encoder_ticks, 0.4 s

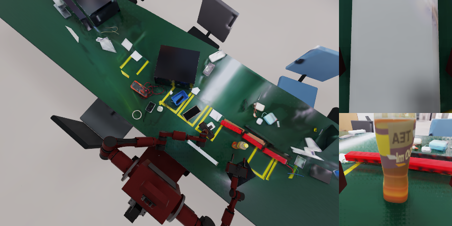R joints 108 -39 -107 -97 68 17 -14, 556 -440 133, 93 34 -14, 34 -94 -1, 92. L joints -136 -130 143 -30 2 67 -49, 625 -112 22, 44 -13 -89, -27 -96 1, 92. Camera 288 94 1472, 15 12 -98, 62 -79 0
3277,1603,832,949,2824,2241,1886,92,497,571,3679,1706,2065,2807,1488,92

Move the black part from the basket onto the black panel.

3277,1603,832,949,2824,2241,1886,92,491,572,3676,1687,2061,2828,1492,92
